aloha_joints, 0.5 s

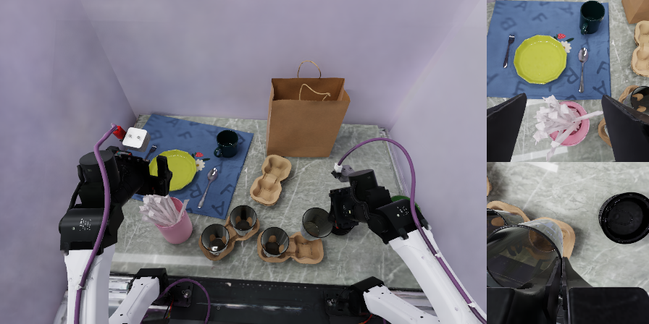R joints 23 59 64 -62 -4 9, 198 -199 201, 48 28 -83, 30 -94 -14, 4. L joints 4 51 80 -56 12 6, 238 288 351, 89 -16 -44, -17 -99 1, 87. Camera -120 39 935, 56 3 -83, 5 -100 0
[0.065, 0.892, 1.389, -0.974, 0.214, 0.104, 0.99, 0.400, 1.030, 1.111, -1.076, -0.074, 0.160, 0.04]

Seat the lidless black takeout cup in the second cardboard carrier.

[0.065, 0.892, 1.389, -0.974, 0.214, 0.104, 1.00, 0.470, 0.988, 1.000, -1.061, -0.032, 0.246, 0.01]
